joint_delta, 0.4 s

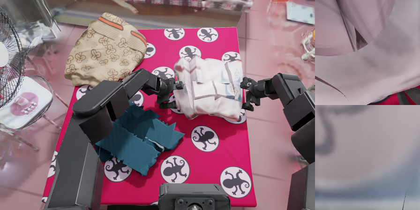R joints -61 32 69 -30 13 63 -37, 554 -296 37, 17 64 -75, 98 -10 14, 94. L joints 63 -8 -82 34 27 -56 1, 541 -22 36, 2 -69 -72, -99 7 -9, 87. Camera 85 44 849, 46 2 -89, 3 -100 -1

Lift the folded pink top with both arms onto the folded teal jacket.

R490499494481497503493500 L512501506515505498501501
